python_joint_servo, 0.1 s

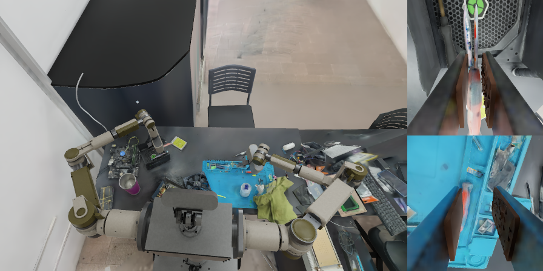R joints -17 44 -111 -108 -77 141, 444 -283 90, 9 8 -99, 96 25 11, 25. L joints 10 55 -82 101 -81 13, 518 276 109, 8 2 -100, 87 49 7, 10. Camera -124 -45 1373, 51 3 -86, 8 -100 1
right.servo_j([-0.295, 0.761, -1.929, -1.887, -1.336, 2.460])
right.gripper.move(0.025)
left.servo_j([0.168, 0.961, -1.431, 1.762, -1.420, 0.222])
left.gripper.move(0.010)

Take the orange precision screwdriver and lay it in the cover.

right.servo_j([-0.333, 0.816, -1.833, -1.874, -1.400, 2.572])
right.gripper.move(0.024)
left.servo_j([0.221, 0.933, -1.399, 1.778, -1.389, 0.231])
left.gripper.move(0.000)
